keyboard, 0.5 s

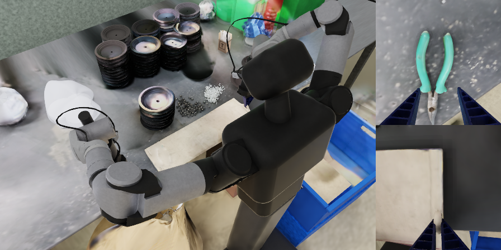R 263 946 889, -12 99 -8, 81 14 57, 9. L -272 936 527, 5 99 14, 100 -4 -5, 50. Camera 987, 0 78 63, 100 0 0

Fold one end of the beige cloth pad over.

R> d19 r11 w14 x9 L> d6 r1 s2 i2 q3 l2
